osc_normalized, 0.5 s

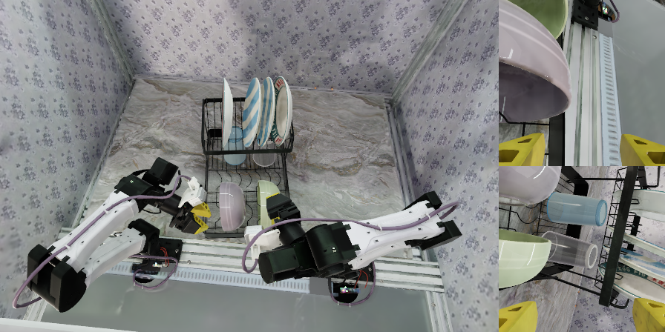R 71 -66 272, 78 43 -45, 38 24 89, 55. L 63 118 146, -20 -86 -47, -90 -2 43, 42. Camera -195 -22 947, 49 3 -87, 9 -100 1

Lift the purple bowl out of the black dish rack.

[0.000, 0.000, 0.000, 0.000, 0.000, 0.000, -0.16, -0.040, -0.167, -0.076, 0.001, -0.023, 0.012, 0.10]
